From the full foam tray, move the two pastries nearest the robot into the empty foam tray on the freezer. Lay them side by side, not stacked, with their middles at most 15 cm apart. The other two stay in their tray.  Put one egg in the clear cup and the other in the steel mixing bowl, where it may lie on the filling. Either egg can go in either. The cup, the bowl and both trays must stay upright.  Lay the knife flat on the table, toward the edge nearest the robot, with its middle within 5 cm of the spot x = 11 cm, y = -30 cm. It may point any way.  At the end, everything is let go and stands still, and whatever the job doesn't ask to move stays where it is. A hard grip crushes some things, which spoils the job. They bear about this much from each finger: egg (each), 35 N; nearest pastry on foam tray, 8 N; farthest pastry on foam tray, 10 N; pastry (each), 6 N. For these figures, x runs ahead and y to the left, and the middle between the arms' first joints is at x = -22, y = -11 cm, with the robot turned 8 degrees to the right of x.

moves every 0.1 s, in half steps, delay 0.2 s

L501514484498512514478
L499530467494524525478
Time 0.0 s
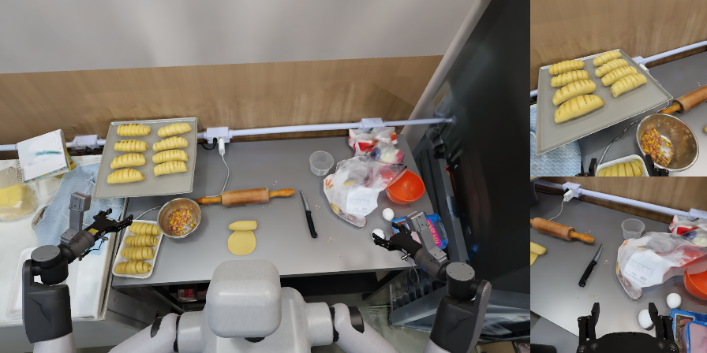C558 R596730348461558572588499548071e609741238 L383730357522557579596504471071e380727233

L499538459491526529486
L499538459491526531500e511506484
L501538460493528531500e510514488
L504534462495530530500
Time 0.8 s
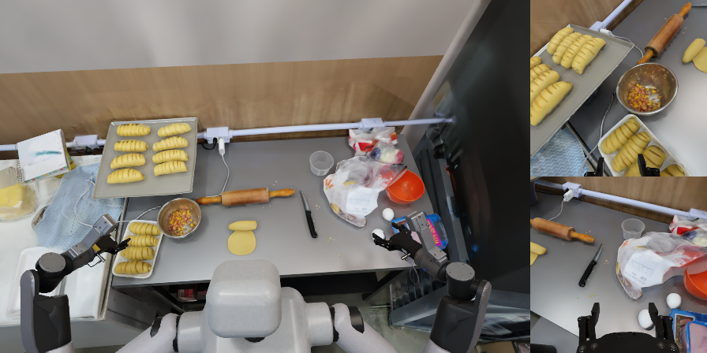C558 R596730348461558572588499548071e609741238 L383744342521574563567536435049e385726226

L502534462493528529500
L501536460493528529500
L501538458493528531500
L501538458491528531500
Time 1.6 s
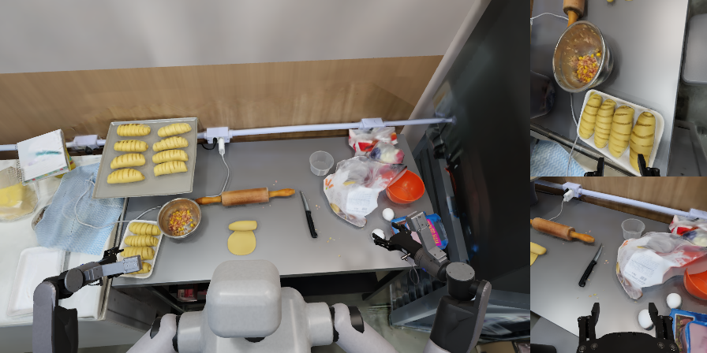C558 R596730348461558572588499548071e609741238 L382758326506587549514548413049e392725217

L504522476495516517500
L503508492
hold
hold
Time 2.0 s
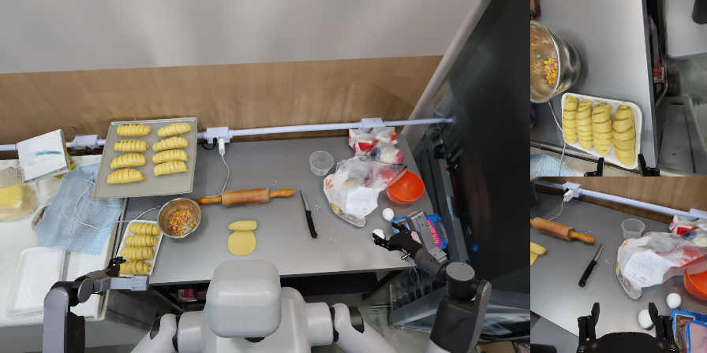C558 R596730348461558572588499548071e609741238 L382763321501589546499546411049e395725214

hold
L499522508494500499500
L497544516486500500500
L498556522480500499500
L500558524480502499500e451500553
L501550518484502499500e462508544
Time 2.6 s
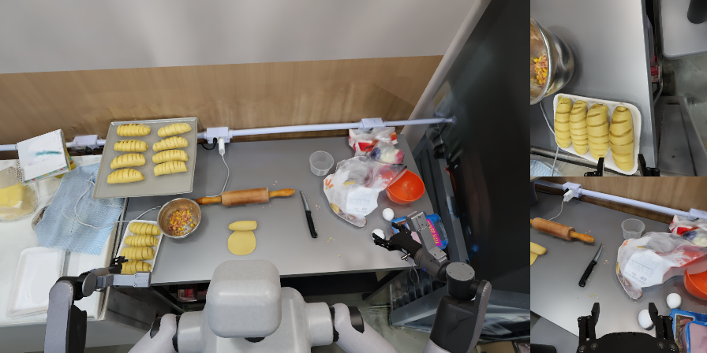C558 R596730348461558572588499548071e609741238 L381770323500592538499538408049e391723218

L503536517490502498500
L502522512494500499500
L500514512
L500514512496500501500
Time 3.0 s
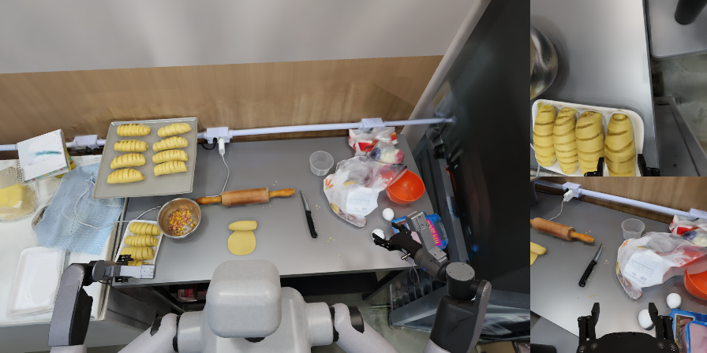C558 R596730348461558572588499548071e609741238 L381778327501595530498531405049e385723225

L500516510
L501514504496500499495
L502508500496500499495e495510507
L502504500498500500494e497510506
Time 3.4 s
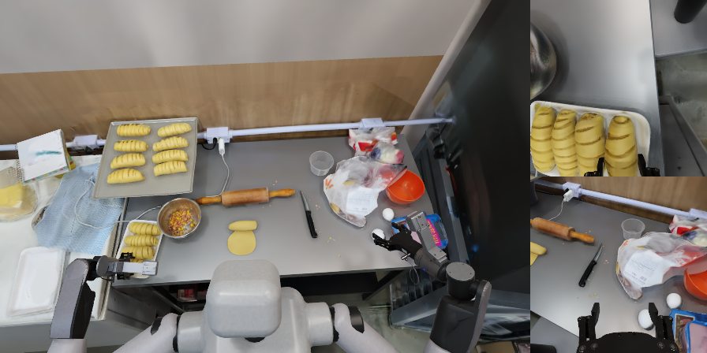C558 R596730348461558572588499548071e609741238 L381780329500596529498529404048e383722228

L502504500498500500495
L502504500500500498495
L502504498500500498507
hold
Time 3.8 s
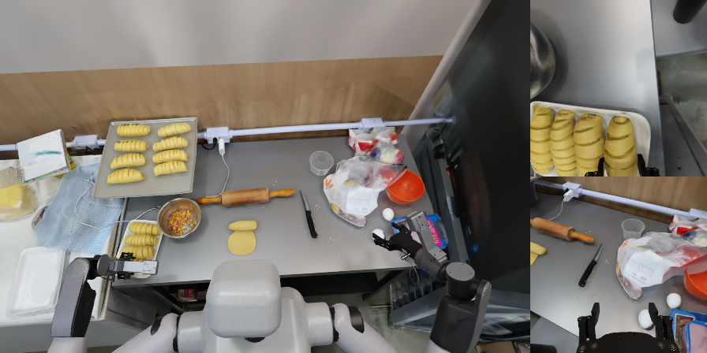C558 R596730348461558572588499548071e609741238 L381780329500596528498528404047e382723229

hold
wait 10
L500474498510500500500
L500446498524500500500
L483424495532496501500
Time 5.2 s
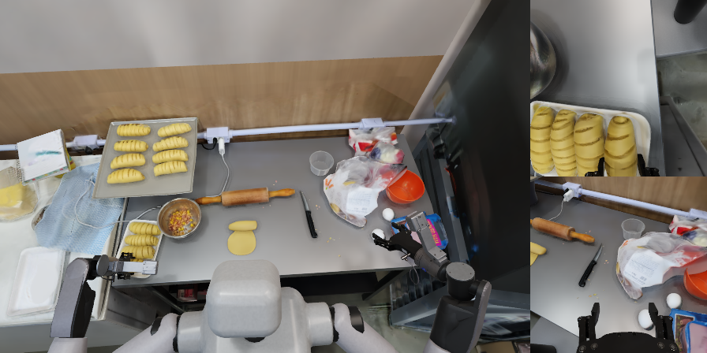C558 R596730348461558572588499548071e609741238 L381779328501595530498530405047e385724226

L469420491533492499500
L434422481526484500500
L407426472522476502500
L387440473518476503500
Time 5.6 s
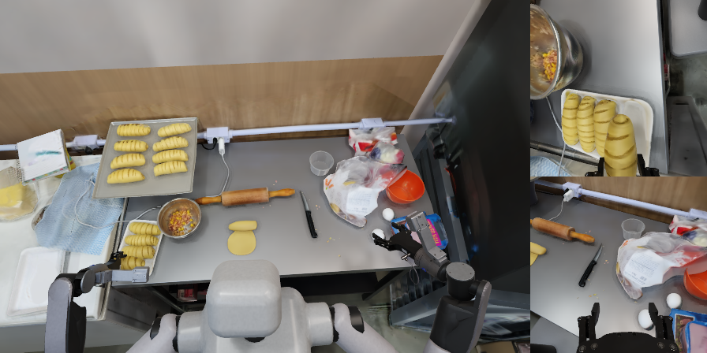C558 R596730348461558572588499548071e609741238 L375764326499587549502549413047e392728218

L380452476514480502500e505484493
L375474483508484499500e487472508
L372492487502488500500
L371502493500490500500
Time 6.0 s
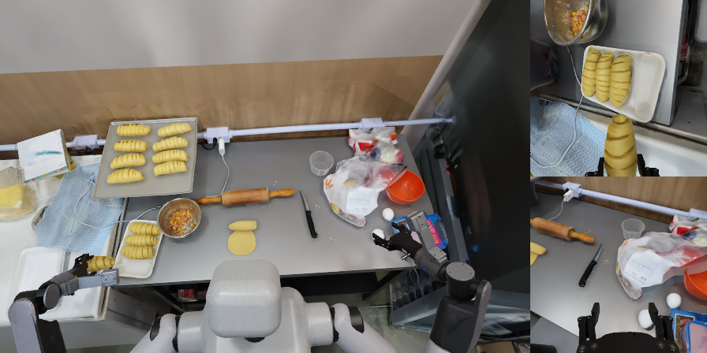C558 R596730348461558572588499548071e609741238 L352755321491582556514557419047e393729217

L373504495500490498500
L373504495502490498500
L373504495502492500500
L397504497500492500500
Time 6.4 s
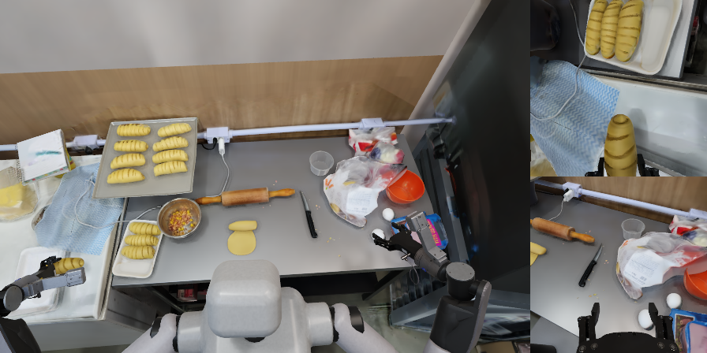C558 R596730348461558572588499548071e609741238 L326755320487582556519558420047e386725225

L419502501500494498500
L459500503e483506532
L486498502e494512511
L499496504
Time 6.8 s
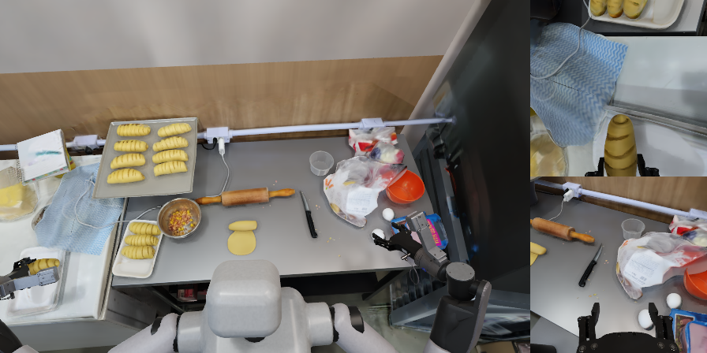C558 R596730348461558572588499548071e609741238 L309757318485582555522557421047e380724233

L500496502
hold
hold
hold
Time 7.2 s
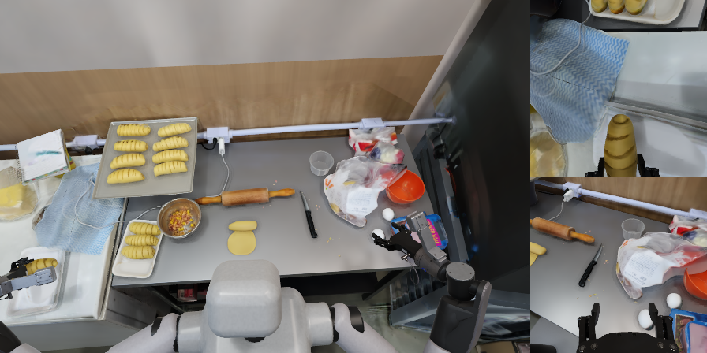C558 R596730348461558572588499548071e609741238 L309756319485582556522557421047e379724235

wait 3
L494518509494500499500
L487534516486500498500
L489540518484500497500
L491538515486500498500
L495532507492500499500
L498526502e499512508
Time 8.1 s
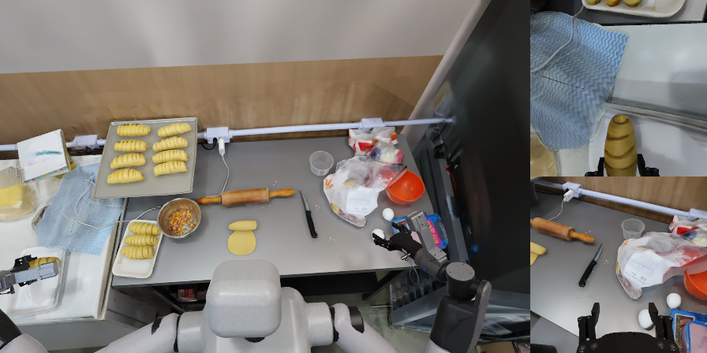C558 R596730348461558572588499548071e609741238 L307763322486587548522550416047e377724239

L498516498500500500514e500514502
L500506500500500498508
L498504498
hold
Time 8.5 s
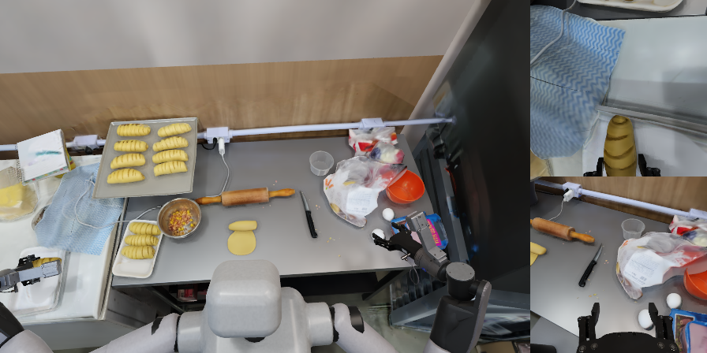C558 R596730348461558572588499548071e609741238 L307766322487587547522549416057e376724241

hold
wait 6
L508474487508500503500
L514450476515500505500
L544444477517500505500
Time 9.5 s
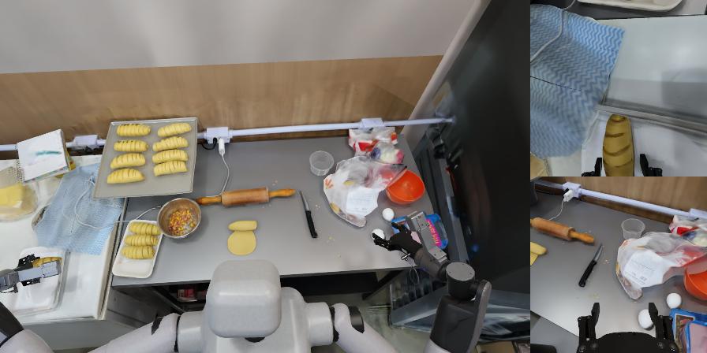C558 R596730348461558572588499548071e609741238 L308765322487587548522550416056e377725239

L574452484512504504500
L602470497506508501500
L612484507504508501500e543496438
L618494511500508502500e542492442
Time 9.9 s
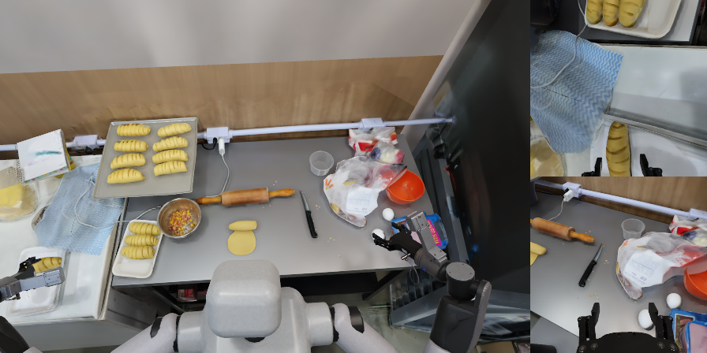C558 R596730348461558572588499548071e609741238 L321755319487582556520558421056e383728228

L618500510498508502500
L619504516500508502500
L618508520500508502500
L617516526496514501500
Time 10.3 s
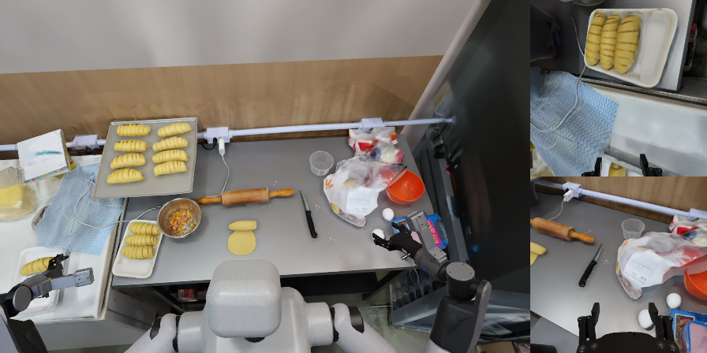C558 R596730348461558572588499548071e609741238 L345755321489582557515558420056e390728219

L617520530492518499500e503486494
L614526533490518498500e493484503
L610532535490518500500
L588528531494514501500
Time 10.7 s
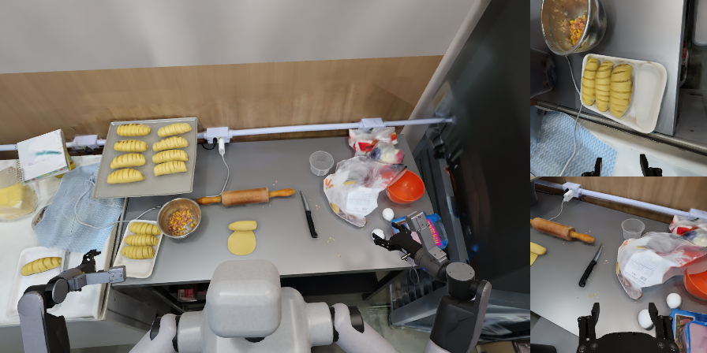C558 R596730348461558572588499548071e609741238 L368759327495584554508554416056e392728217

L569522524494512501500
L536512512496506501500
L512504504
L500502500
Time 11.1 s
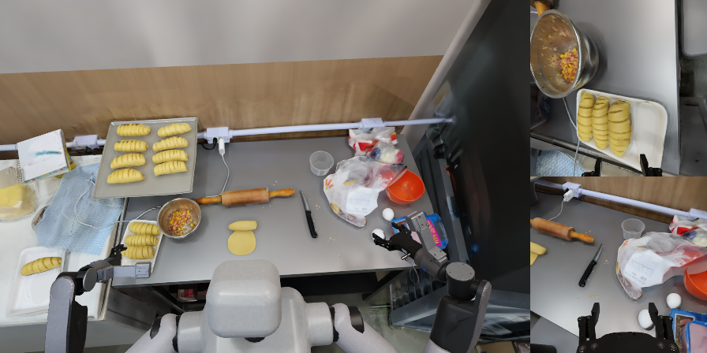C558 R596730348461558572588499548071e609741238 L382763332499587550500550413056e390726219

hold
L500524514
L498548526
L501562529
L501564529e482524525
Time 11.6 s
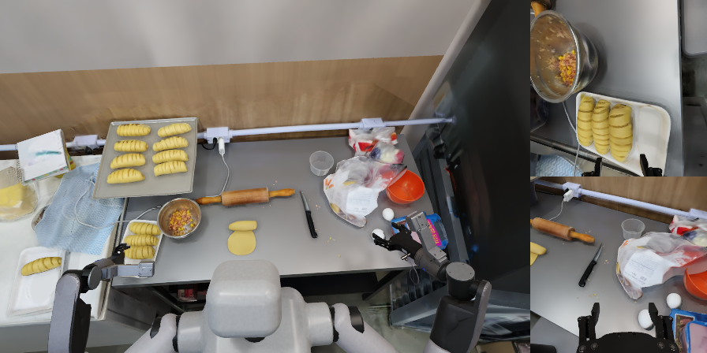C558 R596730348461558572588499548071e609741238 L382768335498586551500551414056e389726221

L502548523e486532522
L505528521
L501522518
L500524514
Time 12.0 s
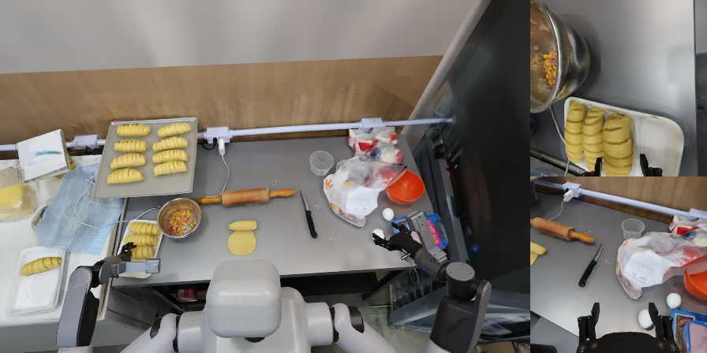C558 R596730348461558572588499548071e609741238 L382778339499587550500550413056e386729225

L501514508500500500495e497514508
L500506502500500500495e502516502
L500498502502498498495
L498498502500498500495
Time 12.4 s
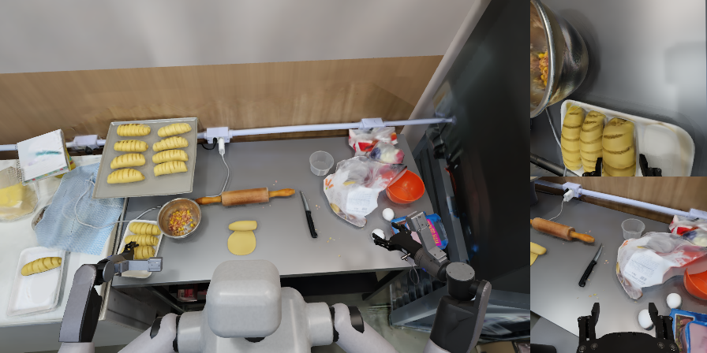C558 R596730348461558572588499548071e609741238 L382781341499587550500550413052e385730226

L498498502500500500495
L500500500500500500495
L500500500500500500495
L500500500500500500495
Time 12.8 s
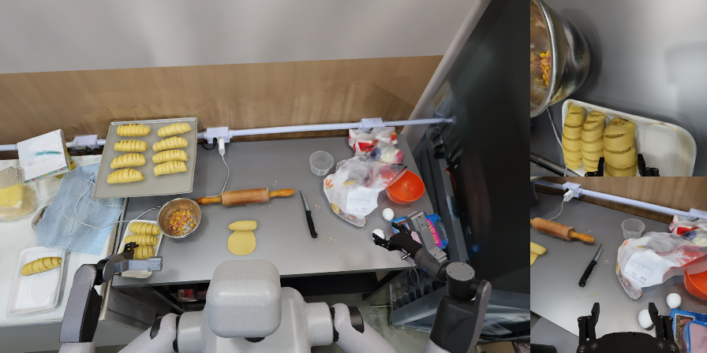C558 R596730348461558572588499548071e609741238 L382780341499587550501550413047e385730226

L500500500500500500495
L500500500500500500508
hold
hold
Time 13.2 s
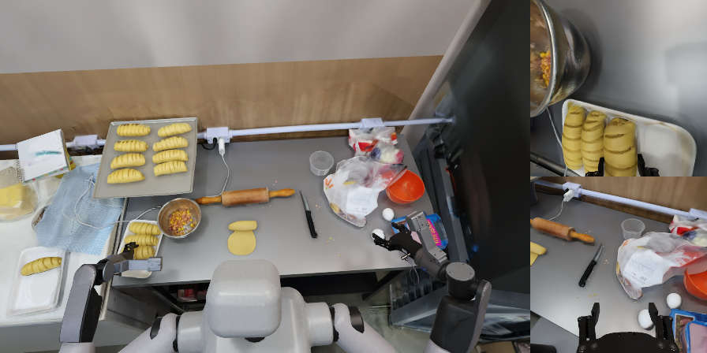C558 R596730348461558572588499548071e609741238 L382780341499587550501550413047e385730226

hold
L500474498
L499446496
L486426498504498501500
L475422494506496501500
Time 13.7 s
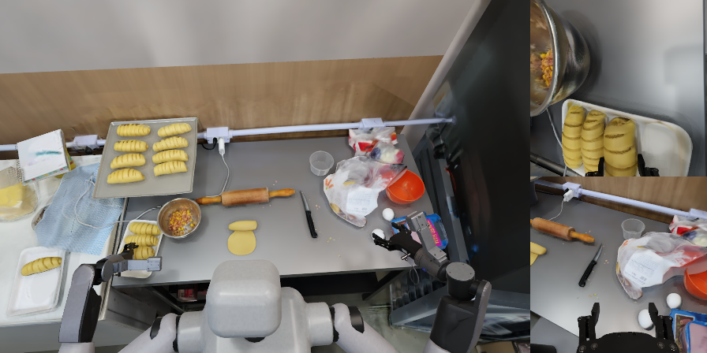C558 R596730348461558572588499548071e609741238 L382776340500587549501549413047e385731226

L442422484510488502500
L415424478512482502500e514488478
L398436467512480502500e519480471
L393448458510482504500
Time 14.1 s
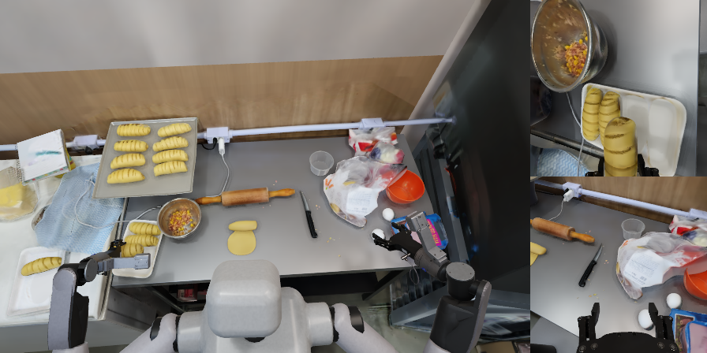C558 R596730348461558572588499548071e609741238 L372761337496585553507553416047e386732225

L391470449506486501500
L392484443504490501500
L392496440502490500500e511480484
L393500438502492498500e506476489
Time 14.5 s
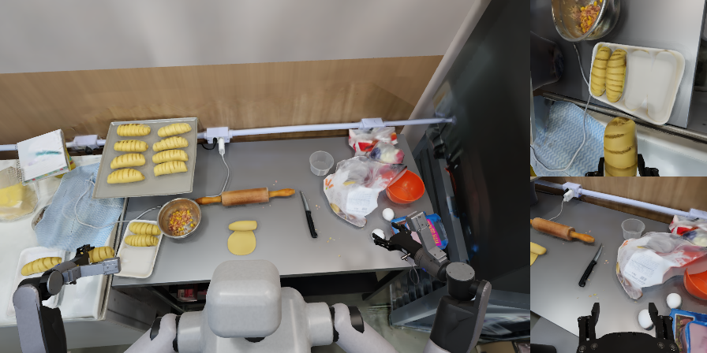C558 R596730348461558572588499548071e609741238 L351755327490582556513557419047e389730221

L393504434500492500500
L393504436500490500500
L395504438500490500500
L394502440500492500500
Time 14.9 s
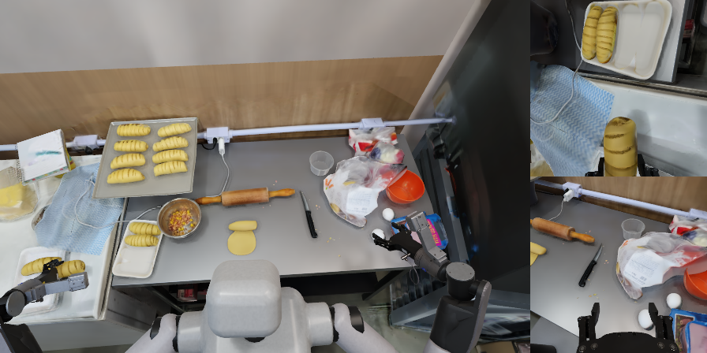C558 R596730348461558572588499548071e609741238 L330756314487582556517557420047e389727221

L415502451500494500500
L433500463502494500500
L466498482
L489498494
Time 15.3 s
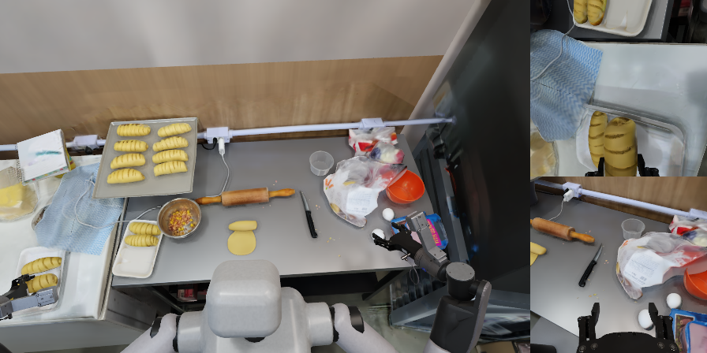C558 R596730348461558572588499548071e609741238 L313757304485582555521557421047e386726224

hold
Le500490500
Le500490500
hold
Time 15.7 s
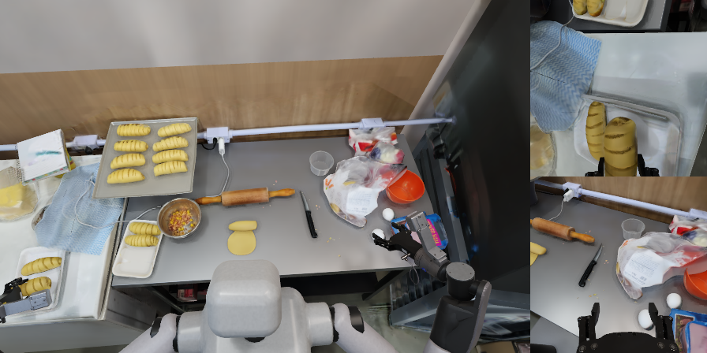C558 R596730348461558572588499548071e609741238 L312757303484582555522558421047e386726224

hold
hold
L497516508494500497500
L494536513488500496500
L495544515487500496500
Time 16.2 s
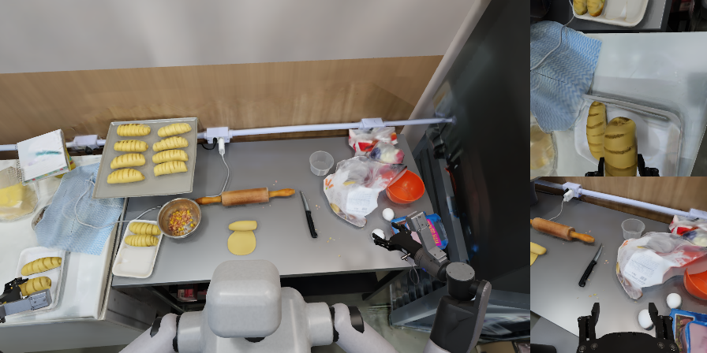C558 R596730348461558572588499548071e609741238 L311757303485582555522557421047e385725225

L496538512488500498500
L497530506494500499500
L499526504
L500516500498498500514
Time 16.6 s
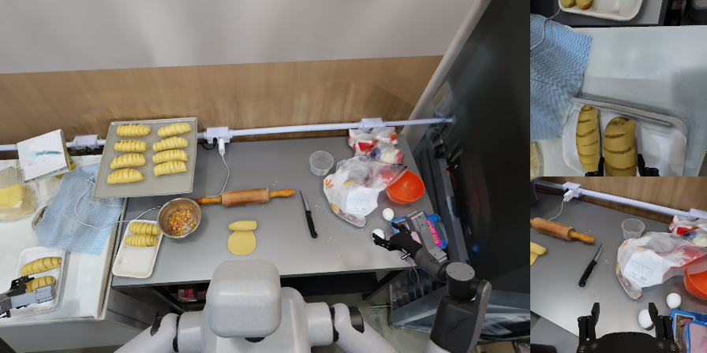C558 R596730348461558572588499548071e609741238 L311764306486586549522551417047e383724228

L500506498498498500508e500512502
Le500510502
hold
hold
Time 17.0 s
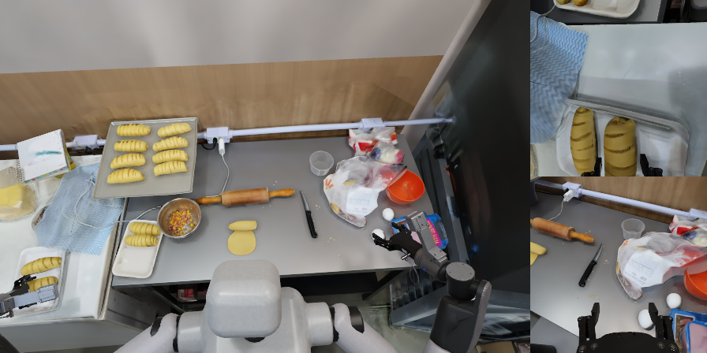C558 R596730348461558572588499548071e609741238 L311766306486586548523550417055e383725228

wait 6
L502482490506500501500
L505464481510500502500
L508442467515500505500
L510430463517500505500
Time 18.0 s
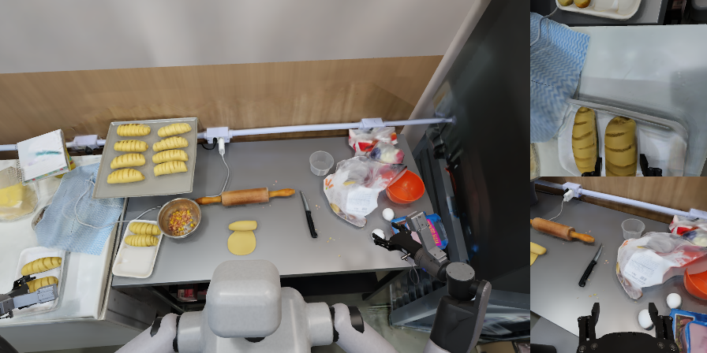C558 R596730348461558572588499548071e609741238 L311763304486585551523552418055e385726226

L508438467515500505500
L504452474512500504500
L503476484
L501492492
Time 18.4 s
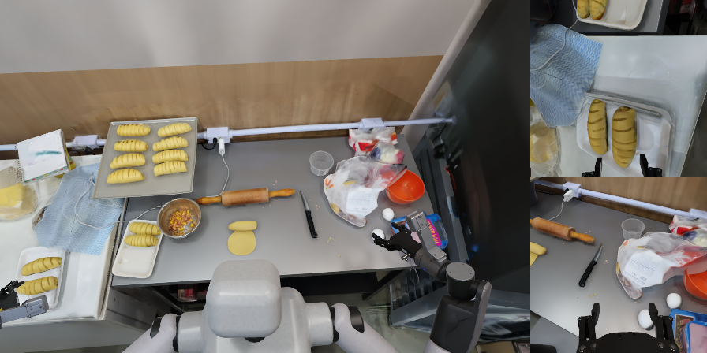C558 R596730348461558572588499548071e609741238 L313751298484579559521562424055e388726221

hold
hold
hold
hold
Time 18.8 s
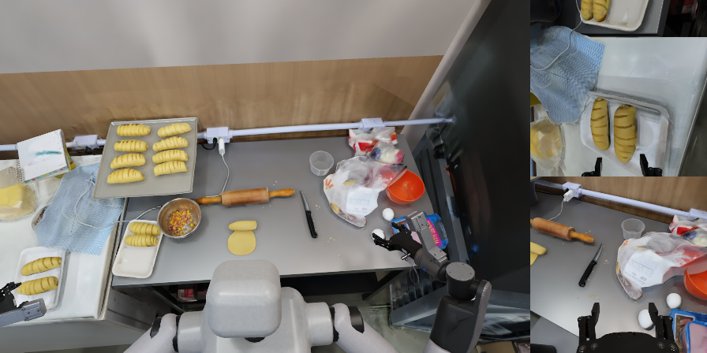C558 R596730348461558572588499548071e609740238 L313750297483578560521562425055e389725220

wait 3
R514526502495500493492
R526552504490502484492
R539584507484502477495
R545602508480502472500e500448478
R547608508478502472500e503450484
R546612502476502474500
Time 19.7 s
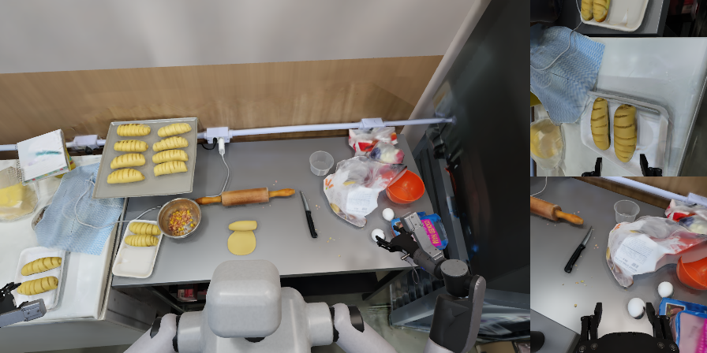C558 R604744350473568568588488547063e609736236 L313750297483578560521562425055e389725220

R536588504481502479500
R526568504485500483500
R512536502491500490500e506506511
R502514500e501514506
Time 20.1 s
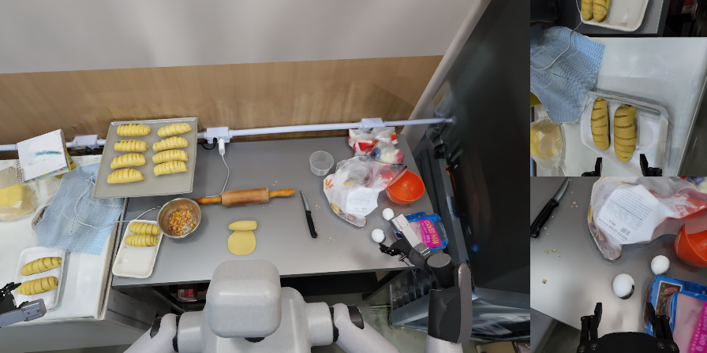C558 R612762351487580558586480547063e610731236 L313750297483578560521562425055e389725220

hold
hold
hold
hold
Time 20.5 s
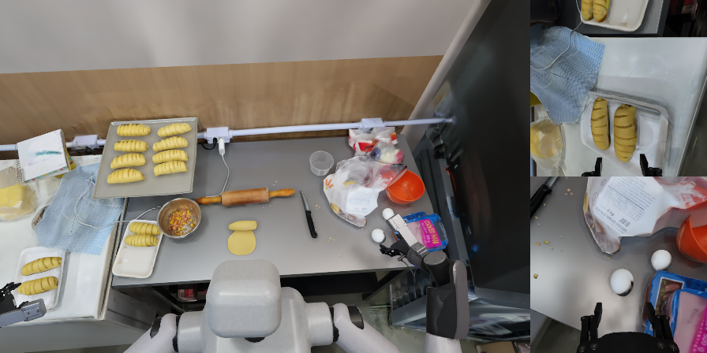C558 R613764351488581557586480547063e611732237 L313750297483578560521562425055e389725220

R496522513
R491542527
R486556536500498502500
R485560540e513530533
R488552535e510528528
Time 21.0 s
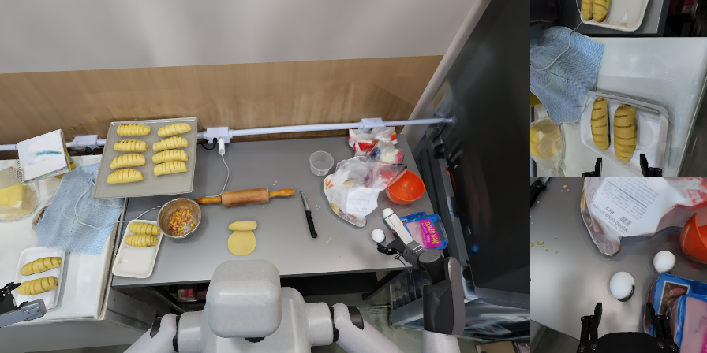C558 R612771356488581557586479547063e612733240 L313750297483578560521562425055e389725220

R491538531
R494528523
R493524517
R496512510500498500494
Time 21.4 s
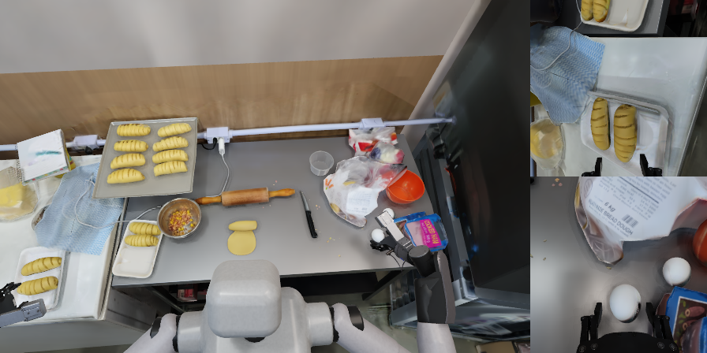C558 R610780362487581557586480548063e614736244 L313750297483578560521562425055e389725220

R499504504500498500494
R502500502502500500488
R502500500502500500488
R502500500500500502488
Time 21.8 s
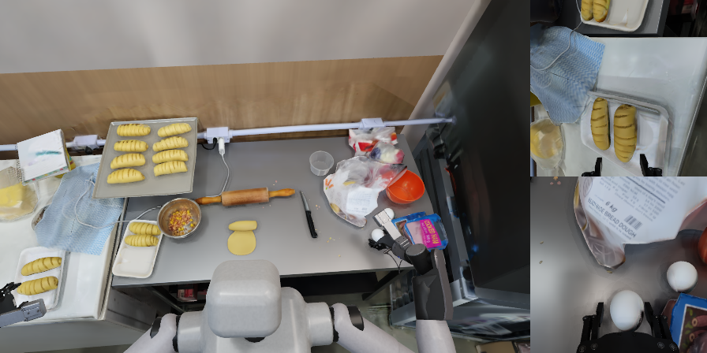C558 R609781363487581557585480548055e615737245 L313750297483578560521562425055e389725220

R500500500500500502488
R502500500500500500490
R500500500500500500494
R500500500500500500494
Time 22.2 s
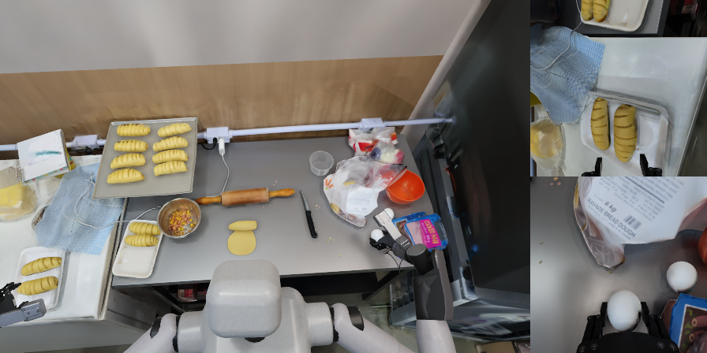C558 R609781363486581557585480549048e615737245 L313750297483578560521562425055e389725220

R500500500500500500494
R500500500500500500504
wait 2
R501472494510502514500
R502444490519504530500
R510426488527508535500
